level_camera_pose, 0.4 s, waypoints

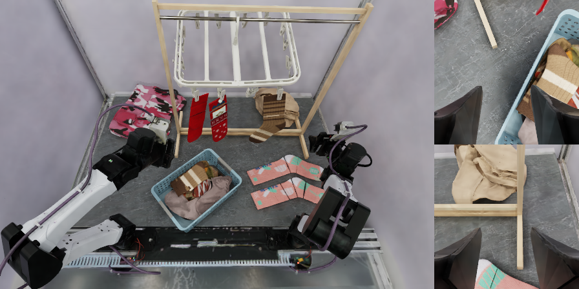R 412 709 538, -7 10 99, 100 6 6, 54. L -171 694 446, 28 58 76, 94 0 -35, 51. Camera 891, 2 82 57, 100 -2 0
R603677385493510599600506506054 L457674361528558576594500465051

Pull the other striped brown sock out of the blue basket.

R610697398505512599600502494055 L455688385512532594599501487052
